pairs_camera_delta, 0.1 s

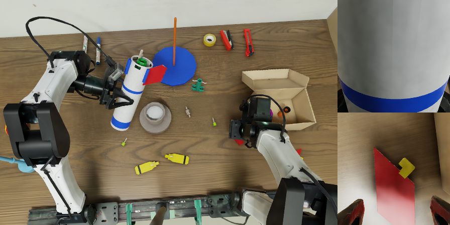R 267 65 821, 3 5 100, 100 9 -4, 62. L -131 -58 742, 90 23 37, 15 63 -76, 69. Camera 835, 0 -34 -94

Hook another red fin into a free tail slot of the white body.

R: position x=-3 y=+18 z=+17 rotation rx=-2.4 ry=+0.0 rz=-0.5 grip=+1 | L: position x=+0 y=+0 z=+0 grip=-41
